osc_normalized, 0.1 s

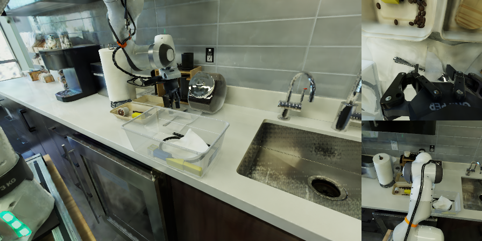R 636 166 36, 0 -10 -99, 94 33 -3, 72. Camera 90 -444 407, 61 64 -47, 70 -71 -6

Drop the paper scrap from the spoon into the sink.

[-0.006, -0.002, -0.017, 0.000, 0.000, 0.000, -0.64]
